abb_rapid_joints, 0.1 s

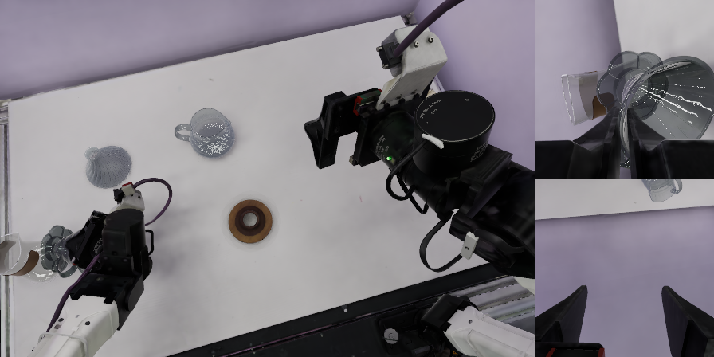R joints 27 72 84 -37 13 17, 340 -160 359, 90 21 -39, -15 97 17, 89. L joints -21 88 37 2 -55 34, 329 341 105, 65 63 -42, -13 -45 -88, 5. Camera 138 -3 781, 31 -8 -95, -25 -97 0
T_ROB_R: MoveAbsJ [27.3,71.7,83.7,-37.3,13.1,17.0], vmax, fine, tool0;
T_ROB_R: g_MoveTo 88.8;
T_ROB_L: MoveAbsJ [-21.4,87.9,37.3,2.3,-55.3,34.0], vmax, fine, tool0;
T_ROB_L: g_MoveTo 4.7;

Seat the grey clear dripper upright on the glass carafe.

T_ROB_L: MoveAbsJ [-21.4,87.6,37.8,2.2,-56.3,34.0], vmax, fine, tool0;
T_ROB_L: g_MoveTo 0.0;
